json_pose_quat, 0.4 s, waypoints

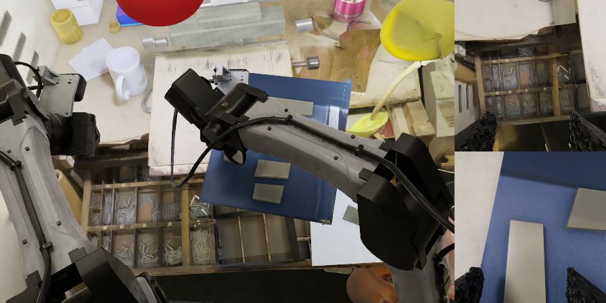R 352 97 152, 64 -2 -77, -3 -100 1, 59. L 258 352 232, 48 -1 -88, 0 -100 1, 50. Camera -111 24 816, 51 11 -86, 7 -99 -8
{"right": {"position": [0.352, 0.097, 0.152], "rotation": [0.008, 0.940, -0.011, 0.340], "gripper": 0.059}, "left": {"position": [0.258, 0.352, 0.232], "rotation": [0.005, 0.969, 0.002, 0.249], "gripper": 0.050}}

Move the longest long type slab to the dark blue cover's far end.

{"right": {"position": [0.351, 0.096, 0.131], "rotation": [0.010, 0.942, -0.009, 0.337], "gripper": 0.058}}
